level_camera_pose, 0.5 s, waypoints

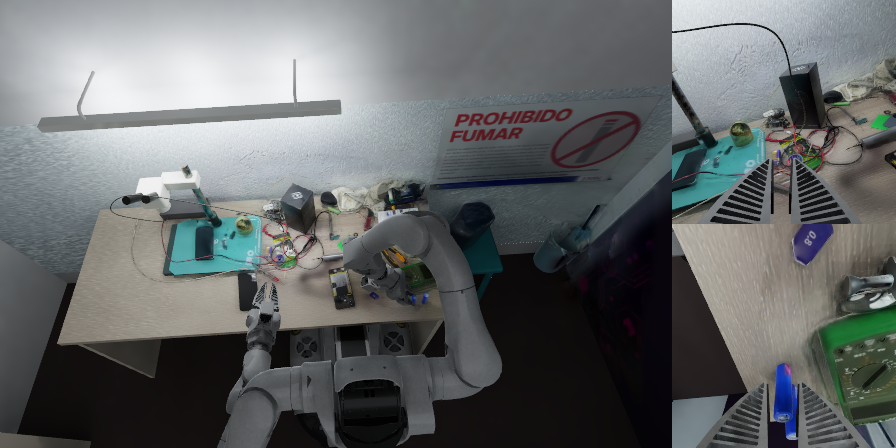R 235 1315 508, 52 85 -4, 8 0 100, 29. L -251 1183 502, -4 37 93, 96 28 -7, 17. Camera 1367, -2 85 53, 100 2 0
R559829377552585496508500600029 L437796376496537593596528493017

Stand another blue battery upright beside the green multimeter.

R557824377553585497508499600030 L437796376496537593596528492018
